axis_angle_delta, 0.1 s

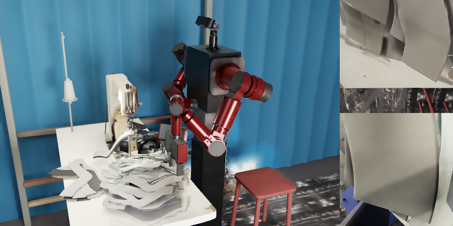R 286 107 51, 24 23 -94, 72 -69 1, 65. L 377 438 148, 0 0 -100, 2 -100 0, 78. Camera 852 1680 889, -32 -88 -34, -94 34 0

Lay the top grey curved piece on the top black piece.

right position: -0.1 0.0 -0.4; rotation: 0.11 0.96 0.26 0.3; gripper: 6.4
